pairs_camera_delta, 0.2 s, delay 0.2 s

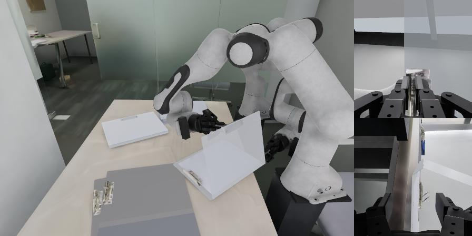R 394 172 940, -76 39 -51, -6 -83 -55, 48. L 162 33 761, 57 9 -82, 20 95 24, 7. Camera 636, 0 -87 -50

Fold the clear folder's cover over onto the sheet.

R: position x=+0 y=+0 z=+0 rotation rx=+0.1 ry=+0.1 rz=-0.2 grip=-1 | L: position x=+0 y=+0 z=+0 grip=+33
